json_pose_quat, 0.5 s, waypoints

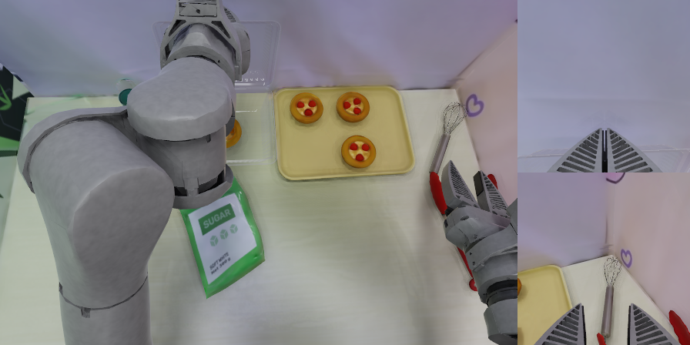R 504 -353 111, 79 -33 -52, -39 -92 -1, 46. L 744 77 238, 86 -5 -52, -5 -100 0, 2. Camera 361 58 625, 30 -7 -95, -6 -100 6
{"right": {"position": [0.504, -0.353, 0.111], "rotation": [0.095, 0.854, -0.175, 0.480], "gripper": 0.046}, "left": {"position": [0.744, 0.077, 0.238], "rotation": [0.014, 0.870, -0.023, 0.492], "gripper": 0.002}}

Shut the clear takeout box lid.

{"right": {"position": [0.511, -0.356, 0.108], "rotation": [0.098, 0.856, -0.181, 0.474]}, "left": {"position": [0.745, 0.078, 0.235], "rotation": [0.015, 0.873, -0.023, 0.488], "gripper": 0.003}}
